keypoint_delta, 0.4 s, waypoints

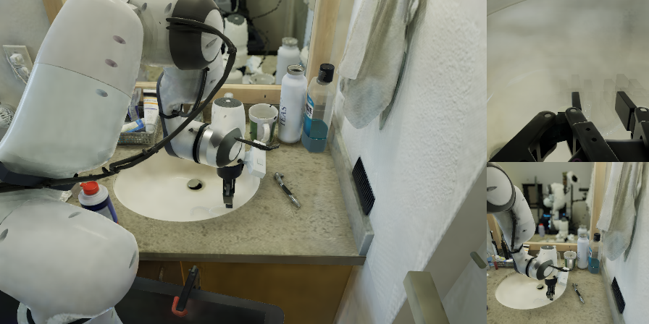R -30 803 780, 0 100 0, -5 0 -100, 40. Camera 714, 1 64 77, 100 -1 0

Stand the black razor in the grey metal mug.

R503377517562498445513490469
